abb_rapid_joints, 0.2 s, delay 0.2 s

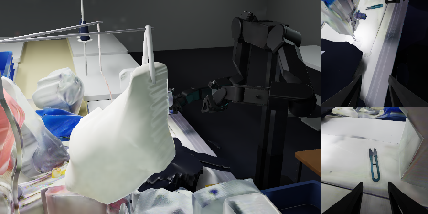R joints 2 11 -4 -83 -8 17 18, 452 -248 40, 88 18 -43, 20 -98 1, 41. L joints 23 -56 -39 108 43 -36 -37, 366 183 196, 33 -64 -70, -94 -27 -20, 44. Camera 1052 1840 859, -25 -91 -34, -96 27 0
T_ROB_R: MoveAbsJ [1.7,10.6,-3.8,-83.4,-8.2,16.7,17.7], vmax, fine, tool0;
T_ROB_R: g_MoveTo 40.9;
T_ROB_L: MoveAbsJ [23.5,-55.9,-39.1,107.8,43.0,-36.5,-36.7], vmax, fine, tool0;
T_ROB_L: g_MoveTo 43.7;

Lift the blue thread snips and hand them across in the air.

T_ROB_R: MoveAbsJ [0.5,10.5,-3.4,-81.5,-7.6,17.7,16.9], vmax, fine, tool0;
T_ROB_R: g_MoveTo 41.6;
T_ROB_L: g_MoveTo 44.8;
